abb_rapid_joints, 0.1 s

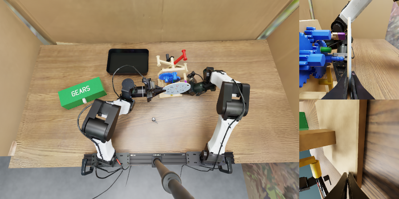R joints -6 130 83 -56 -54 -15, 377 -154 24, -3 81 -58, 3 -58 -81, 0. L joints -20 112 45 65 66 2, 336 -33 166, 7 -100 0, -100 -7 0, 4. Camera 33 34 893, 33 1 -94, -1 -100 -1
T_ROB_R: MoveAbsJ [-6.3,129.6,82.7,-55.9,-53.8,-15.0], vmax, fine, tool0;
T_ROB_R: g_MoveTo 0.0;
T_ROB_L: MoveAbsJ [-19.9,112.4,44.5,65.1,66.3,1.6], vmax, fine, tool0;
T_ROB_L: g_MoveTo 4.1;

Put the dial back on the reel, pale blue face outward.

T_ROB_R: MoveAbsJ [-5.5,131.4,81.2,-55.2,-49.0,-15.1], vmax, fine, tool0;
T_ROB_R: g_MoveTo 0.4;
T_ROB_L: MoveAbsJ [-19.0,112.2,44.3,64.2,66.2,2.9], vmax, fine, tool0;
T_ROB_L: g_MoveTo 0.0;
